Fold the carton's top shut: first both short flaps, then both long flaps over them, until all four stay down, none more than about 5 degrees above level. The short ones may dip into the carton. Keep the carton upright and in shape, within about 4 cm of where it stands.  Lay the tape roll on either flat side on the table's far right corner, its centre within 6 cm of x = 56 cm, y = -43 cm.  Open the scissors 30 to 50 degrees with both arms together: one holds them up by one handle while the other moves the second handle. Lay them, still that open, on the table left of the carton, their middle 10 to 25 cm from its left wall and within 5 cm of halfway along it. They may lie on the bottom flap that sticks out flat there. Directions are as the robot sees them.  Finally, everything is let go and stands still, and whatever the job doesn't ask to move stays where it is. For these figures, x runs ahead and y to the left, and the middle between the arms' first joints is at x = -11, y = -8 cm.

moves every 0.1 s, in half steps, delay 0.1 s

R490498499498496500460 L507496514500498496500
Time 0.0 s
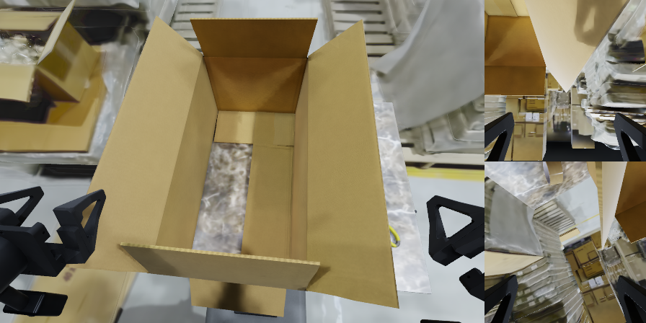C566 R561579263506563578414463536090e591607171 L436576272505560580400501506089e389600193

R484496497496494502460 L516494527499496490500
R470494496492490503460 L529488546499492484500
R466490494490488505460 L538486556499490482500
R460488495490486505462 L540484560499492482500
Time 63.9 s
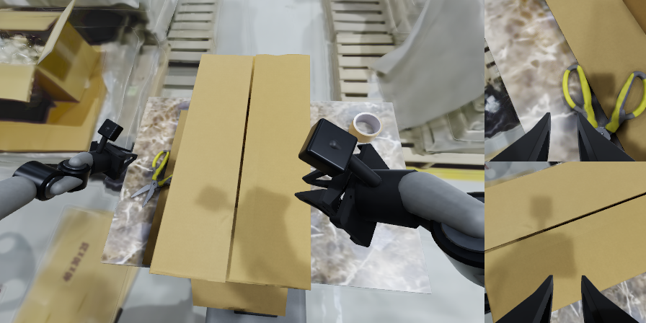C566 R516588275439573531546501589025e597573205 L408655324529579555585505448023e399557233

done
